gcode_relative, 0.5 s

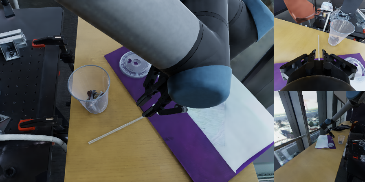R 588 -97 74, -64 -25 -72, -37 93 1, 24. Camera 543 -304 555, 4 46 -89, 100 -7 2

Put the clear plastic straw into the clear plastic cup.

G91 G1 X0.3 Y0.7 Z-1.0 A-0.3 B0.3 C0.3 S23.7
